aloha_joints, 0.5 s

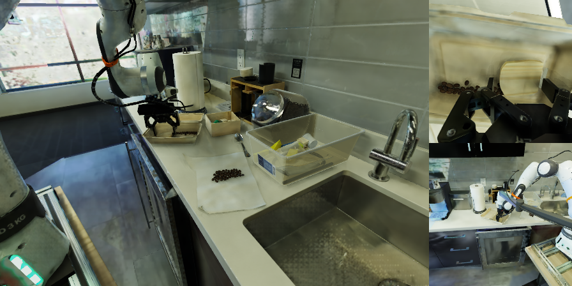R joints 17 43 16 -109 -26 155 4, 528 362 17, 8 7 -99, -73 69 -1, 82. Camera 82 -434 418, 61 65 -46, 71 -70 -5
[0.294, 0.755, 0.283, -1.909, -0.453, 2.713, 0.075, 0.93]

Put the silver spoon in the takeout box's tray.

[0.299, 0.762, 0.278, -1.898, -0.450, 2.714, 0.073, 0.93]
